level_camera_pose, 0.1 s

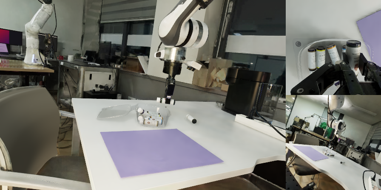R 129 158 761, 2 100 3, -7 3 -100, 24. Camera 275, 3 19 98, 99 -13 0
R532539440502600503493503400024

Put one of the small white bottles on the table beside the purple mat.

R542537434500600500495500400000
